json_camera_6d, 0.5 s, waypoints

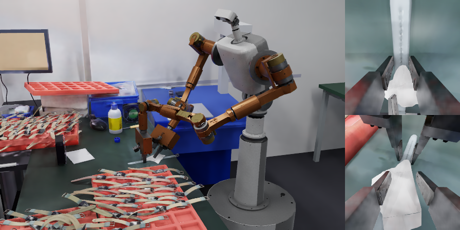R -101 201 1872, -55 82 -16, -61 -27 74, 36. L -146 227 1852, -1 94 34, -34 -32 88, 20. Camera 860, 0 -94 -34
{"right": {"position": [-0.101, 0.201, 1.872], "rotation": [-0.565, -0.508, -0.650, -0.612, -0.270, 0.743], "gripper": 0.036}, "left": {"position": [-0.146, 0.227, 1.852], "rotation": [-0.940, 0.109, -0.322, -0.340, -0.322, 0.883], "gripper": 0.020}}

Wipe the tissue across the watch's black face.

{"right": {"position": [-0.096, 0.202, 1.874], "rotation": [-0.572, -0.486, -0.661, -0.617, -0.276, 0.737], "gripper": 0.036}, "left": {"position": [-0.146, 0.227, 1.852], "rotation": [-0.941, 0.109, -0.321, -0.339, -0.322, 0.884], "gripper": 0.018}}
